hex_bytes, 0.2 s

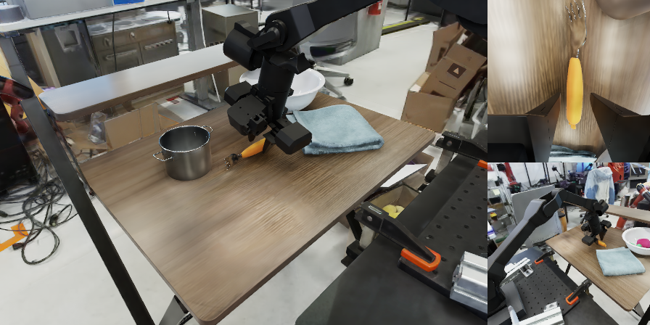R 19 358 572, -19 96 20, -64 -28 72, 37. Camera 380, -2 58 81, 100 3 0

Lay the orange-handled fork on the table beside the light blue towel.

7F67F18358147FA7F2D81
